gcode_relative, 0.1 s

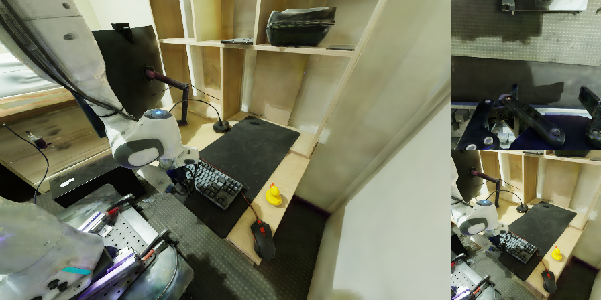R 347 -62 34, 0 0 -100, 3 100 0, 88. Camera 162 -418 552, 62 45 -65, 58 -81 -1

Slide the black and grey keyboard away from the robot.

G91 G1 X0.4 Y-0.2 Z-3.5
